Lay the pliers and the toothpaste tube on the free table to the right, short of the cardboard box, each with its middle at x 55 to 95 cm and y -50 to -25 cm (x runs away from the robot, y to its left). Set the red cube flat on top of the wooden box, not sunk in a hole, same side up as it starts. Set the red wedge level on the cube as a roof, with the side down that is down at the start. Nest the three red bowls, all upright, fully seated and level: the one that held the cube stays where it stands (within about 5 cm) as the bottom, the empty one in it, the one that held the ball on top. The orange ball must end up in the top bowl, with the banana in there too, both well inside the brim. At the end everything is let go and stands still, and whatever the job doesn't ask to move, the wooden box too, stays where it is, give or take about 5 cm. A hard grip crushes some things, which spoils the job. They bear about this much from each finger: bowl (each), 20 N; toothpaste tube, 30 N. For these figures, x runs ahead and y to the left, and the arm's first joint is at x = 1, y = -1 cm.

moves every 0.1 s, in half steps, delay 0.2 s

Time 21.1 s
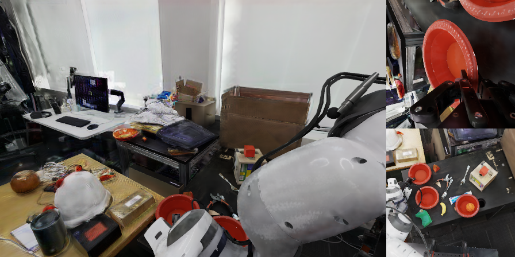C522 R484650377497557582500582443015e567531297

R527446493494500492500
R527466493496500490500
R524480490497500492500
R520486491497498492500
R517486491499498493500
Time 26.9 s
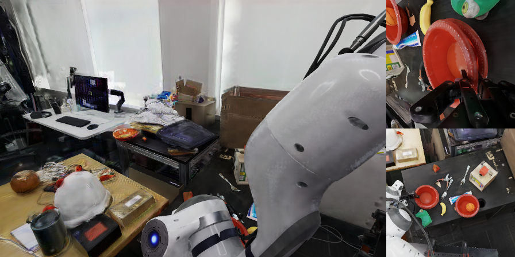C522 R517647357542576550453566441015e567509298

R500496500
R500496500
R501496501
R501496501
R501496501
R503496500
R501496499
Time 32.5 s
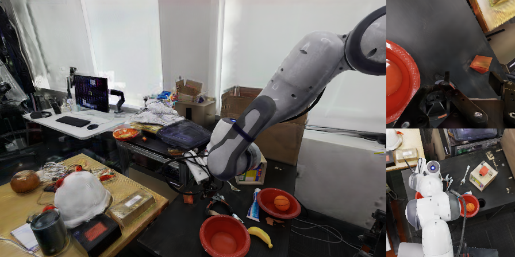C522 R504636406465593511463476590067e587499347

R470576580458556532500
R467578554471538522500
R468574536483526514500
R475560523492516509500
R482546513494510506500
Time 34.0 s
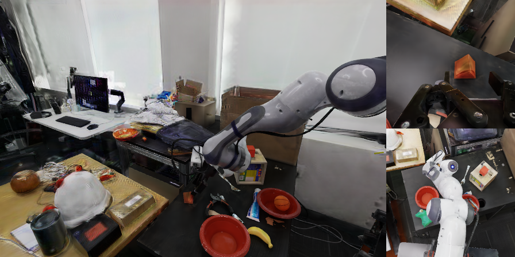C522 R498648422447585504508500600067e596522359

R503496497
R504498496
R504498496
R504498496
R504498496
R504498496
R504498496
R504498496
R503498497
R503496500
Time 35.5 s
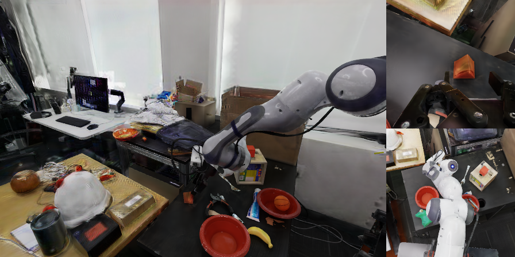C522 R498648423448585504507500600067e596522359

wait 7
R493510501
R487520504
R482530504500502500500
R475542506
R472544506
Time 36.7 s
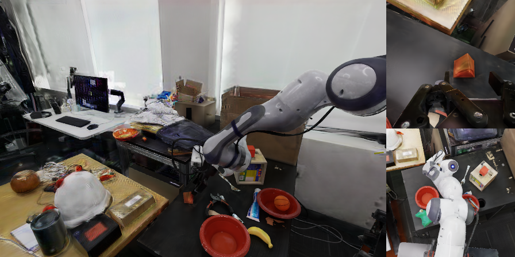C522 R499648423448585504507500600067e596522359

R472540509
R475534509
R477528512
R479526510
R482524510
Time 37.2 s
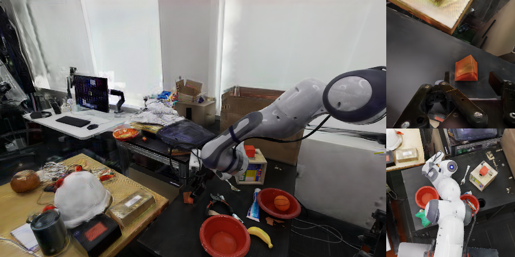C522 R497652422448585504506499600067e595527358

R483524509
R482526507
R483526506
R483526506
R485524507
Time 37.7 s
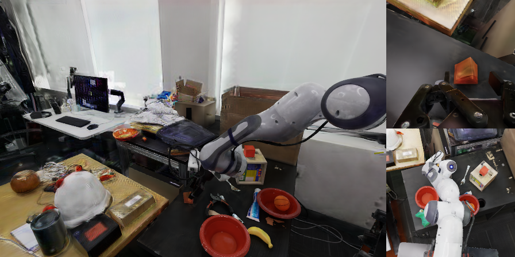C522 R495654423447585504506499600067e594531356

R485524507
R486524506
R486524506
R486524506
R486524506
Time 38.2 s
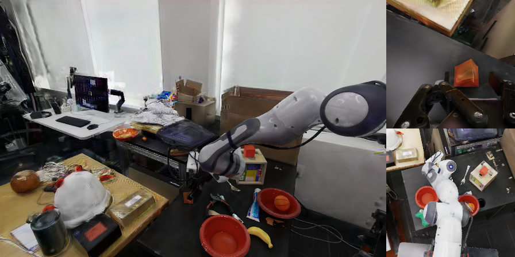C522 R494656423447585504506500600067e593534355

R487524504
R487524504
R489524506
R489522506
R489522506
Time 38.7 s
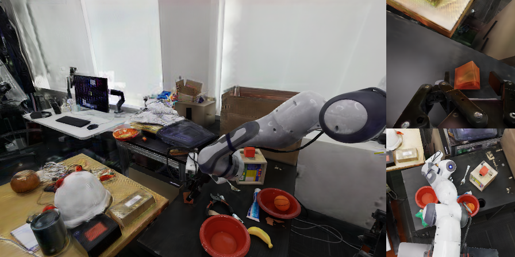C522 R493657423447585504506500600067e593537354

R490522504
R493520504
R493518504
R496516504
R496516504
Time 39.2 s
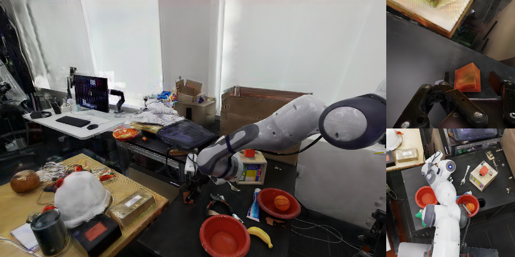C522 R492658423447584504507500600067e593540353

R497514503
R494510506
R493502510501504501460
R492492514503504503460
R493488513501504504460
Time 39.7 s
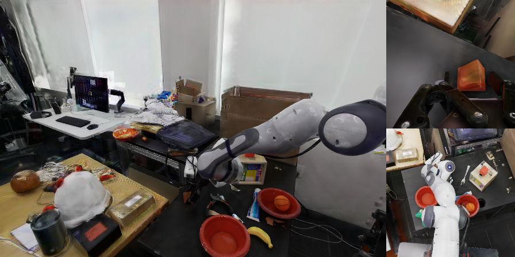C522 R492661422448586503507500600066e593543352

R496488510501502501460
R499492504500500500460
R500498500500500500460
R503500497500500500460
R503502497500500500460
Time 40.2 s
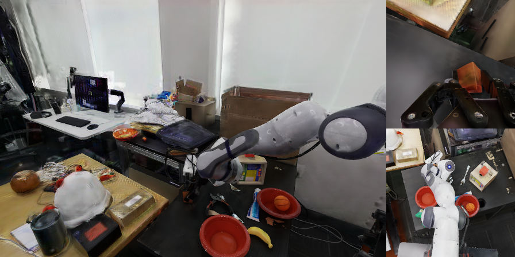C522 R491660424447585505508499600043e593545351

R503502497
R503502497
hold
hold
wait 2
R500496500
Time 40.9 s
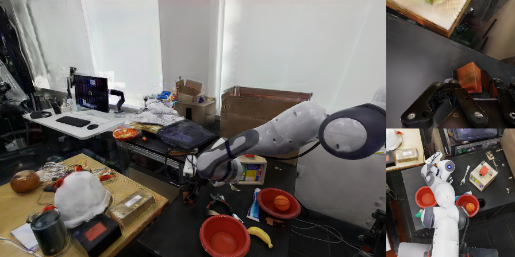C522 R491661424448585505508500600043e593545351

R500496503
R500496503
R499494501
R500496500
R500496500
R499496499
hold
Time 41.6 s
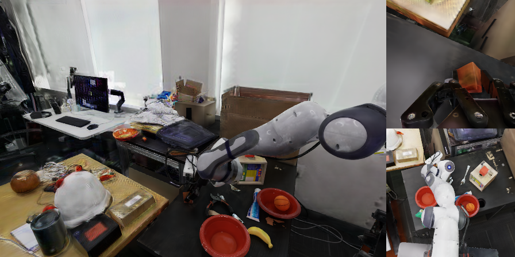C522 R491661424448585506509499600043e593544351

hold
hold
hold
hold
hold
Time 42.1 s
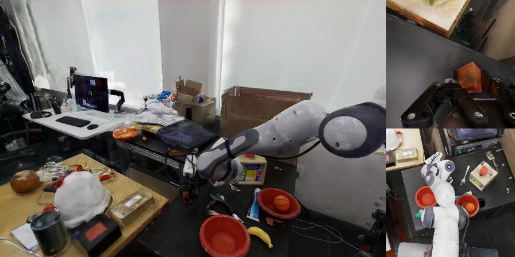C522 R491660424448585505509499600043e592543351

R500490500
R500478500
R501452501
R503430500
R521402507
R540384514
R581380529
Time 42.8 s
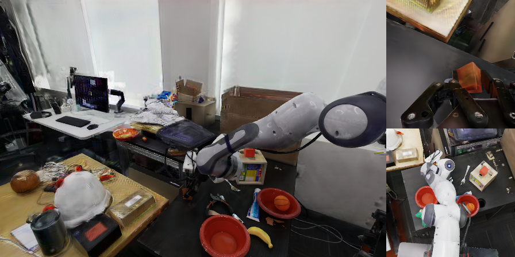C522 R490656425447585506509498600043e592539353

R616384541
R645396552496498496490
R659404555496498496490
R662414555494498497490
R658420551494498497490
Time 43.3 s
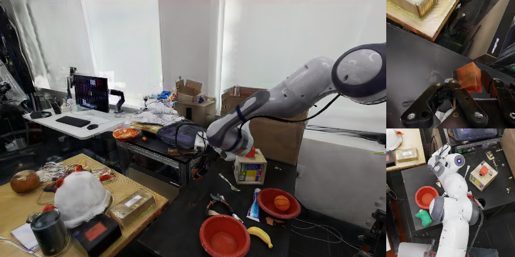C522 R501635434446584507509498600043e599515362

R655428551493496499490e582406516
R652430554493496499490
R649432559494496500490
R649434565
R648438566
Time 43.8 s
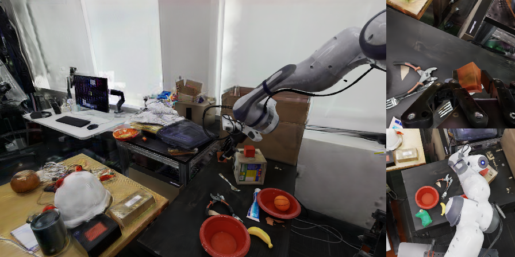C522 R534620450447584507509497600043e619496368

R644442568
R625452561
R608460555
R577486542
R554508536
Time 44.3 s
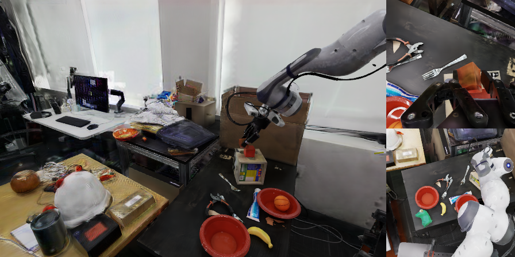C522 R562609463447584506508498600043e632488370

R526528525
R509538520
R499534518
R496528521
R496518524
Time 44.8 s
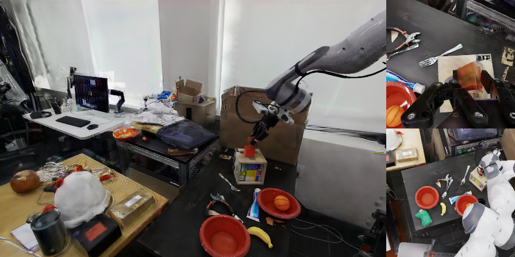C522 R572609465447585505508499600043e637487370

R495512526
R495510526
R495510526
R496508524
R496502524
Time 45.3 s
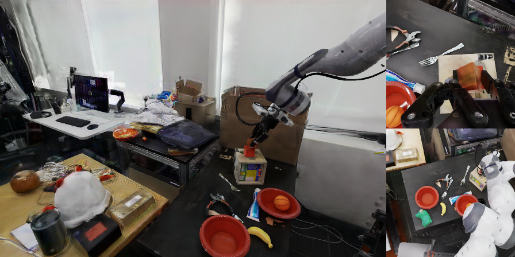C522 R572611465447585504508500600043e637489371

R497494523
R499490516
R500490508
R501494501
R503498497
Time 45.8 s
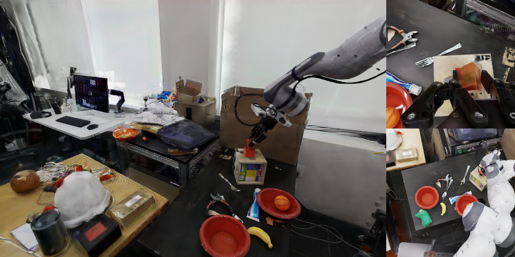C522 R571613468447585504507499600043e635492372

R503500494
R503500494
R503500494
R503500494
R503500494
R501500496
R501498496
R503498497
R501496499
R501496499
R501496499
R501496499
R500498500
R500502500
R500506500
R500508500
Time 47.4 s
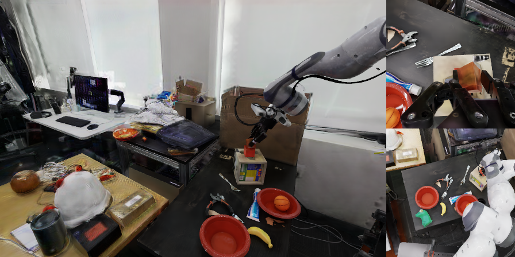C522 R571612468447585504507500600043e635492372

R499510501
R500510503
R499508504
R499508504
R499506504501500499521
R499504504501500499521
R509490506501500499521
R518474504501500499515
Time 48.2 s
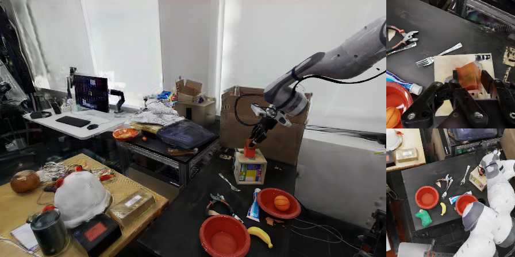C522 R571613468447585504507500600046e636492372

R533448501503500500507
R545424497
R553424474504482501476
R556432451507464504476
R567456423514436508476
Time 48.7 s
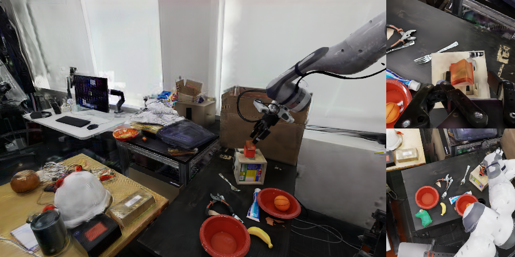C522 R575607469448585506508498600064e638488370

R574478402521418513485
R579498393527404518494
R581508392531398522500
R574520399536394529500
R565530407539392535500
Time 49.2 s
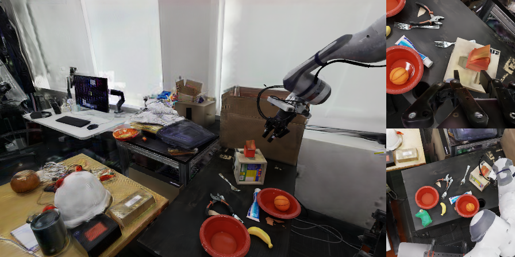C522 R590602456445583492468488594039e649479367

R556544417540394542500e571538511
R546560430542396549500e567562521
R536580446543398556500
R529594456544400560500
R522610474546406567500
